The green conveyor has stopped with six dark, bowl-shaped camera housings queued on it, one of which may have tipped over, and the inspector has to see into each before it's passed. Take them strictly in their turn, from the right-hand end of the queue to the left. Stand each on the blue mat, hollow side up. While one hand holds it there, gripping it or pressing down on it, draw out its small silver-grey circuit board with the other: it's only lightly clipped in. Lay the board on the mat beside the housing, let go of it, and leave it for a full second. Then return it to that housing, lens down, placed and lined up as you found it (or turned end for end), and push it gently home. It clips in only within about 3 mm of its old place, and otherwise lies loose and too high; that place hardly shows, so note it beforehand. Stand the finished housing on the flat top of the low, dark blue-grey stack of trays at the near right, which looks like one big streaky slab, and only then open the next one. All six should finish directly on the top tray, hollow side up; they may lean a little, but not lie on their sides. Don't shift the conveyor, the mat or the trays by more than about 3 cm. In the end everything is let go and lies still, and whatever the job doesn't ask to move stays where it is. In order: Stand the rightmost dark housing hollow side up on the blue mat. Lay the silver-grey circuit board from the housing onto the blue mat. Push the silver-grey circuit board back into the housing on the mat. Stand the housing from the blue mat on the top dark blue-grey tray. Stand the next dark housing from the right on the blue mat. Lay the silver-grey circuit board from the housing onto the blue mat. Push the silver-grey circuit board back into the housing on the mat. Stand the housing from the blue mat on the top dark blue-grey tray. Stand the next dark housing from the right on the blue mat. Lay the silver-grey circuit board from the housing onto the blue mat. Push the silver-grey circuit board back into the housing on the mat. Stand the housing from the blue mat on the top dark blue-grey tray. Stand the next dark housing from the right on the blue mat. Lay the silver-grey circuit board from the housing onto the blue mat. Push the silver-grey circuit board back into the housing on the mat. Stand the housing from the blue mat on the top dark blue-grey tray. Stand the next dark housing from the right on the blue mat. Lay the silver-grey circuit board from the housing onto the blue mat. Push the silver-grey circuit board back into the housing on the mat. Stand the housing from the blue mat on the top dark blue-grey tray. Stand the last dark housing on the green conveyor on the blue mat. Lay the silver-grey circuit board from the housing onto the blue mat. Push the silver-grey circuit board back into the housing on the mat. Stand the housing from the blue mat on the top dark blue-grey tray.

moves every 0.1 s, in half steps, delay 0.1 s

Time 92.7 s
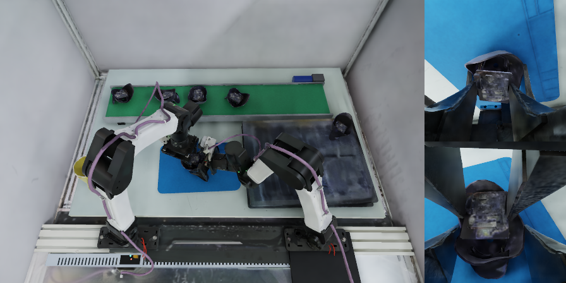C560 R478732362408524530531500595075 L477724362491600503535500594039

R503508498 L518526491494498495490
R503506498 L514520489494496495490
R503506498 L514518489492496496490
R503506498 L513516488492498496490
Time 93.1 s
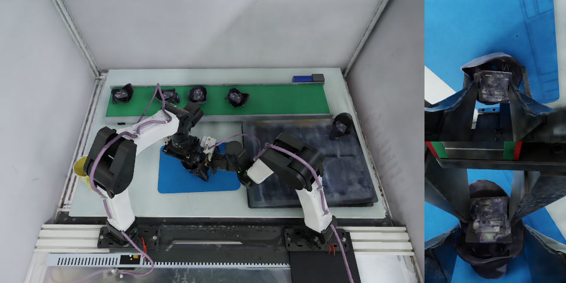C560 R478732362408524530531500595075 L478726362492600504535499594039

R503508498 L513514488492498496490
R503508498 L513514488492498496490
R503506498 L512514489493498498490
R503506498 L508510491
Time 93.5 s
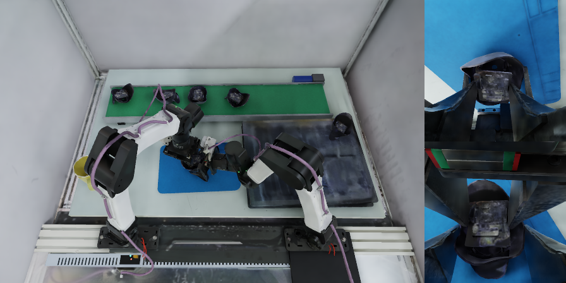C560 R478732362408524530531500595075 L479727362492600502534501594039

R503506498 L505504496
R503506498
R503506498
R503508498
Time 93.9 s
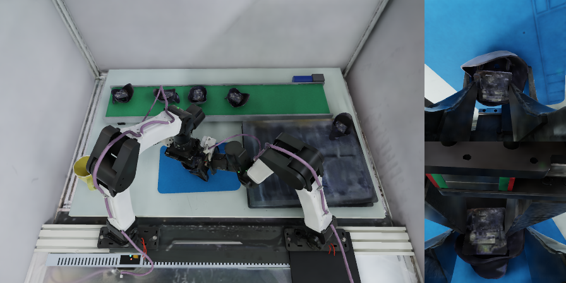C560 R478732362408524530531500595075 L480728361493600500534502594039

R503506498
R503508498 L498502501
R503506498 L498504501
R503506498 L498506501
R503508498 L500508500
R503506498 L500508500498500501490
R503506498 L500508500
R503506498 L500508500
